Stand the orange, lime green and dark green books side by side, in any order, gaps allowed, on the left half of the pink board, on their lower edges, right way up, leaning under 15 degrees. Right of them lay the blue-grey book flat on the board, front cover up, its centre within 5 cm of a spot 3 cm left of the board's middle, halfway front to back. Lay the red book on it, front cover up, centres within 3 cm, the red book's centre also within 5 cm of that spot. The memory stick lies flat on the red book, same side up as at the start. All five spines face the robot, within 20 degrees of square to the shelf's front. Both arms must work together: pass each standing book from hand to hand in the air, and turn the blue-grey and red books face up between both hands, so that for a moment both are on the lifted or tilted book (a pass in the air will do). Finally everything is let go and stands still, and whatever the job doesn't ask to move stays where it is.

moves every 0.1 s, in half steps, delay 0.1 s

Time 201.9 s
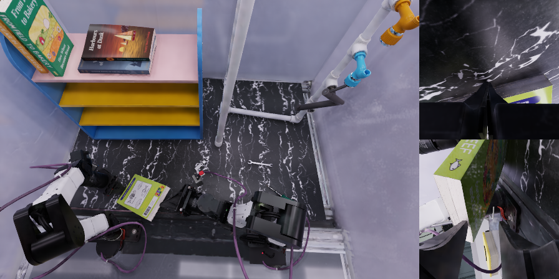C564 R460704283408524532523597492039 L415726302529595512549474583000

R464408534511506526517 L544482462483500475500
R465394530511504530511 L540482466485500477500
R461414532507504516527 L539482468487500477500
R456432534500504504520 L535484472489500478500
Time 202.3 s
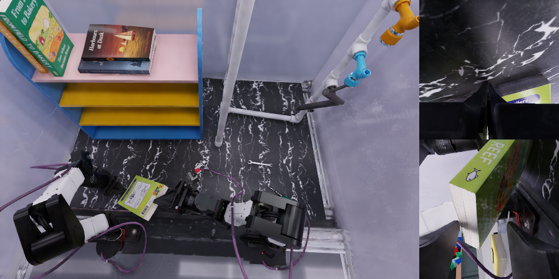C564 R456699285407518533517598494059 L417726301531595510549475584000

R454444534498504494512 L531484477491500480500
R456452534495504488500 L531484475489500480500
R461464532493504484500 L533484474489500480500
R465472532493504482500 L535484472489500478500
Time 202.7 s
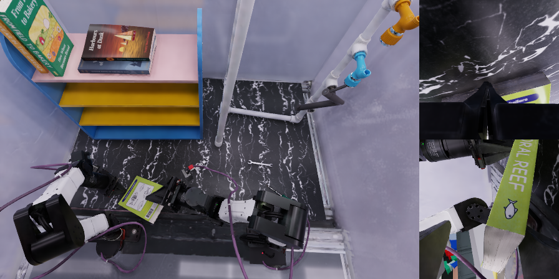C564 R451699287409527532526596491076 L417726300532594509549475584000

R477478527493504482486 L533484472489500478500
R487482523493504482486 L533484474489500480500
R493486520493504484478 L533486474489500480500
R495482520493504484487 L531486477491500480500
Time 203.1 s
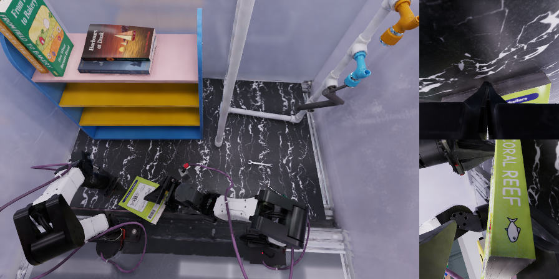C564 R449704287415543530541590486062 L418725299533594508548475584000

R499482518496504494460 L527488481491500482500
R505490516500504502460 L523488483493500484500
R503482514500504508460 L521490485493500486500
R497474516503504512478 L521488485495500486500
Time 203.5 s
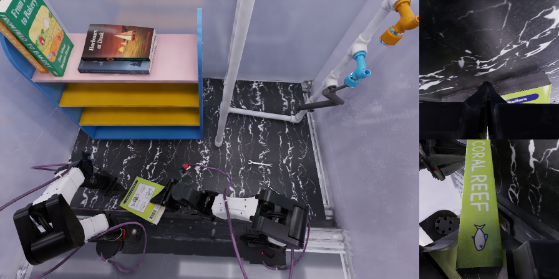C564 R451708287420552529549586483023 L418725299535593507548476584000

R497452516502504510478 L504482496498500492500
R499434516502504510478 L492476506502500496500
R499432516502504510490 L490474506
R507406512502504510490 L482442511
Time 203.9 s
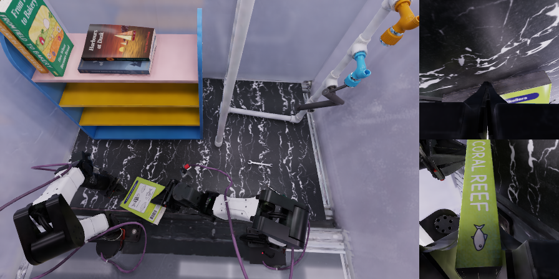C564 R451708287420552529549585483023 L419725298536593506548476585000

R512382509503504512490 L473416519
R507386512503504514490 L475424521508502500500
R495392514505504518490 L483446515508502502500
R481404519507502522490 L494474500
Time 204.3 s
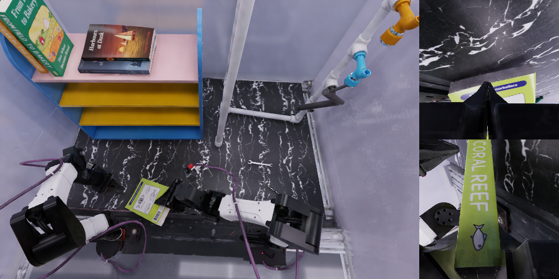C564 R456704285423556529553583481023 L416716300537593507547475585000

R475414521507502524490 L496484500
R473410521507502526490 L492486508
R469406521507502528490 L490488510508502502500
R471408521507502528490 L489488513508502502500
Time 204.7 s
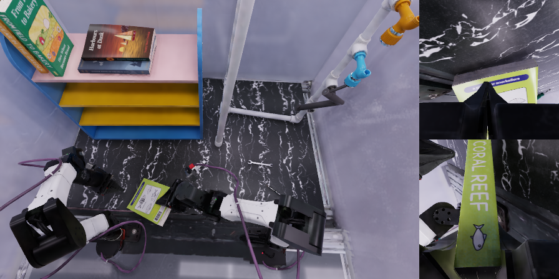C564 R457704286424558529554582481023 L417715299538593505547476585000

R477422515507502524490 L491490512506500502500
R484450507505500516490 L494494510
R492482500500500508490 L498498504
R498504498
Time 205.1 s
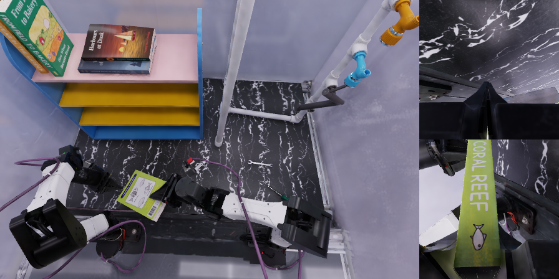C564 R453692288418547532545588484023 L416714300537593508548474584000

R500512498
R500512498
R500512498
R500512498
R502514498
R502514498
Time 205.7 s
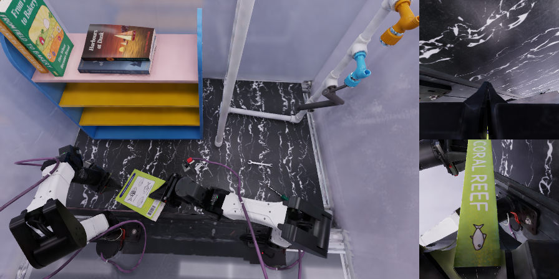C564 R453691288418546532543589484023 L416714300537593508548474584000

R502514498
R502514496
R502514496
R502510498
R504508498
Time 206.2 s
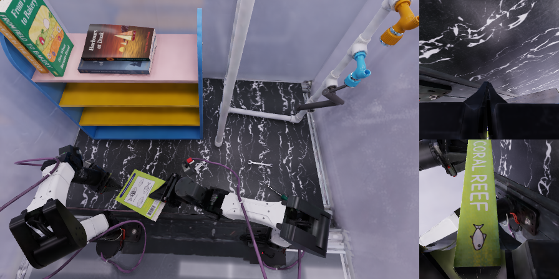C564 R453692288418547532544588483023 L416714300537593508548474584000

R504506498
R504506498
R504506498
R506498504508500496490 L498488504504502502514
R508490506516500491490 L498478510510502502513
R515480513527502483490 L497458516516504503533
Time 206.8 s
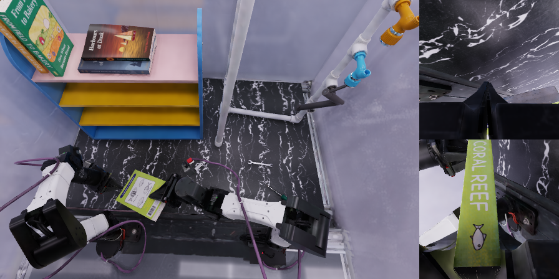C564 R453693288418547532544588483023 L415713301537593508548474584006

R523470519539502476490 L495444518522506505522
R527458525547504472490 L497436516524508505537
R525438525553502474490 L499436512524510503522
R523430525555500473490 L500442508522512501537
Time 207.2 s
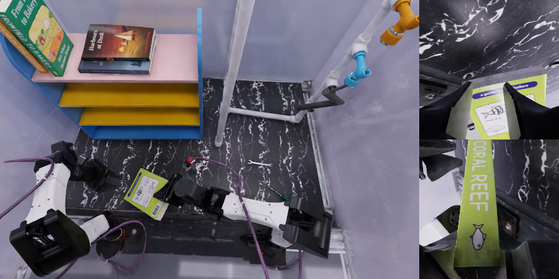C564 R456695290424553538555583494023 L414706304534592518550466580045

R525436527555502471490 L502444506522512501523
R529446529555502469490 L504446504522512501537
R531454529555504467490 L506446504524512501522
R533456528554504465490 L510450502522512501515
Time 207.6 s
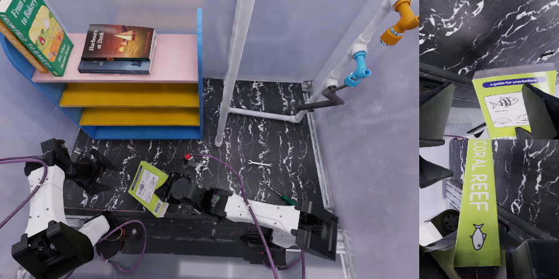C564 R459689293429552547564576512023 L414697305534590526553459574087

R531454531555504467490 L514452503522512499500
R532450533557504469490 L520456501520514499500
R534448534557506469490 L526458501520514499500
R536448534559506469490 L536460500518514499500
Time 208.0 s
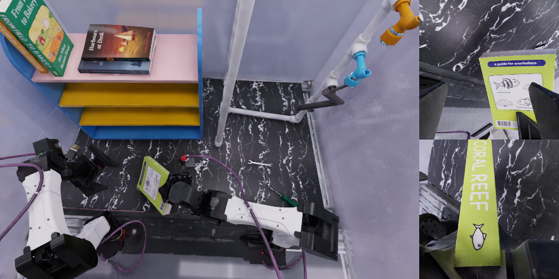C564 R462689295436551557574561528023 L415690306535588533555452568095

R536448532559508469490 L544460498516516499500
R538450534559508469490 L554462497514518497500
R540452534559508471490 L558462495512516495500
R542456536559510471490 L564464495508514496500
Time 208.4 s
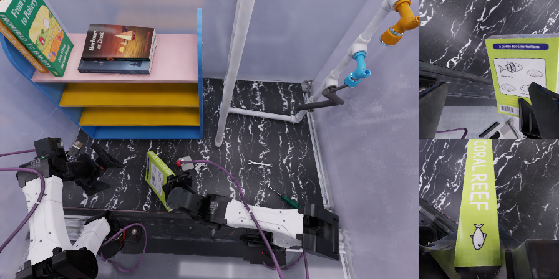C564 R465688297442547567581543541023 L421685305537585537561448560095

R546462536559510471490 L566464493506512496500
R550476534557510469490 L568466493504512498500
R550482534557510467490 L566468495502508500500
R548484534557510467490 L564470499500506504500
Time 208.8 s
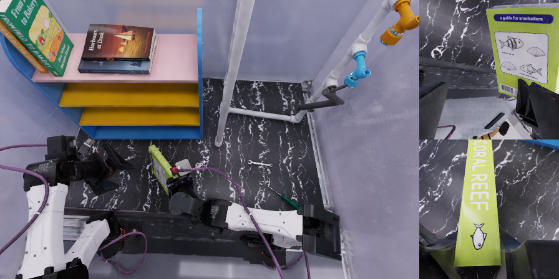C564 R468687301446537576584522549023 L431680302543583535565445552095

R542482532559510469490 L562470505500504508500
R538486532559510469490 L563470519501502512500
R534492532557510469490 L564470531503500514500
R531502531555512467490 L570472545507496516500
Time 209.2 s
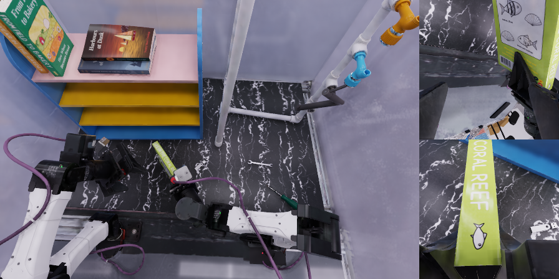C564 R472688304449525582585500552023 L443675299545585529572447545095

R531508529552512466490 L575480555509494518500
R525500521543510474490 L556486549511492514500
R527492517537510478490 L554486552515490511500
R525486515533510482490 L550484548516488509500
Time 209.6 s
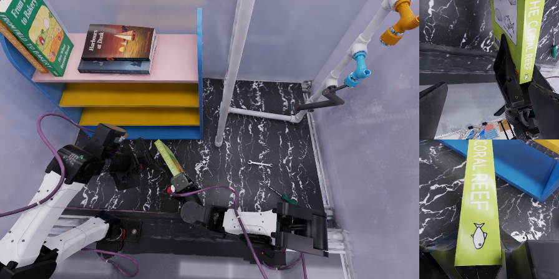C564 R475692307452514587584478550023 L454673302539589524578454543095

R527490513531510483490 L556484545518492509500
R525500511527510481490 L556486541516494507500
R522502507521508483490 L540490540516492505500
R520498505517508485490 L534490536516492503500
